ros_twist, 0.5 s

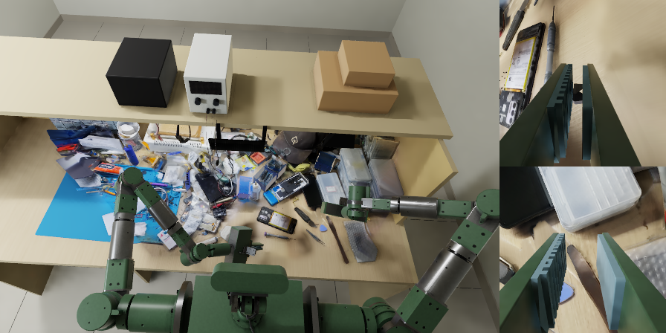R 437 -352 100, 46 -7 -88, -18 -98 -1, 21. L 290 -40 49, 32 -70 -64, -81 15 -57, 7. Camera -108 11 1195, 56 0 -83, 4 -100 3

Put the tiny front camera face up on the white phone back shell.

right_twist: {linear: {x: 0.000, y: 0.000, z: 0.000}, angular: {x: 0.00, y: 0.00, z: 0.00}}
right_gripper: {position: 0.020}
left_twist: {linear: {x: -0.003, y: -0.002, z: 0.003}, angular: {x: 0.60, y: -1.19, z: -1.15}}
left_gripper: {position: 0.003}
